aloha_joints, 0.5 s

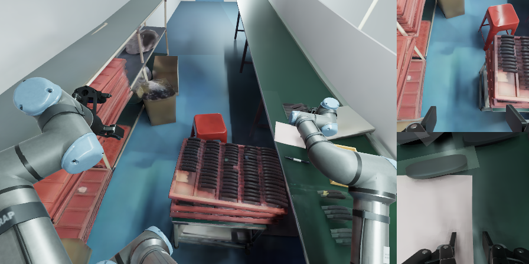R joints -100 -151 -48 -60 89 4, 857 -593 17, 20 -5 -98, -25 -97 0, 38. L joints -44 -54 -111 -85 71 41, 376 376 421, 47 1 -88, 3 -100 1, 88. Camera -60 53 931, 69 3 -72, 7 -100 3
[-0.768, -0.942, -1.933, -1.479, 1.238, 0.707, 1.00, -1.743, -2.628, -0.845, -1.040, 1.556, 0.071, 0.43]

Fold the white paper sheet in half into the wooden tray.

[-0.768, -0.942, -1.933, -1.479, 1.238, 0.707, 1.00, -1.743, -2.633, -0.845, -1.038, 1.555, 0.072, 0.42]
